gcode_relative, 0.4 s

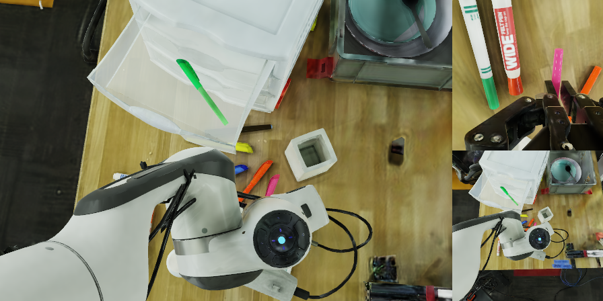R 625 -178 42, 11 11 -99, -39 92 6, 9. Camera 513 -197 955, 17 17 -97, 71 -70 0

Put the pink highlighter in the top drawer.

G91 G1 X29.6 Y12.6 Z110.6 A-0.6 B-1.7 C7.4 S0.0
